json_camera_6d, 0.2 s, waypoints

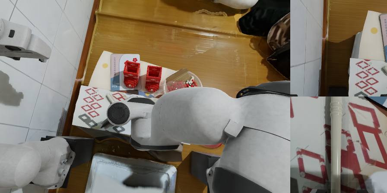R -111 81 780, -10 10 99, 80 -58 14, 27. L -391 -130 543, 1 23 97, 100 8 -3, 78. Camera 806, 0 -25 -97
{"right": {"position": [-0.111, 0.081, 0.780], "rotation": [-0.589, -0.808, 0.020, 0.801, -0.581, 0.140], "gripper": 0.027}, "left": {"position": [-0.391, -0.130, 0.543], "rotation": [0.083, -0.970, 0.230, 0.996, 0.078, -0.032], "gripper": 0.078}}

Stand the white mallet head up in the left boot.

{"right": {"position": [-0.122, 0.083, 0.797], "rotation": [-0.586, -0.810, 0.005, 0.801, -0.578, 0.152], "gripper": 0.028}, "left": {"position": [-0.391, -0.130, 0.543], "rotation": [0.083, -0.970, 0.230, 0.996, 0.078, -0.032], "gripper": 0.078}}
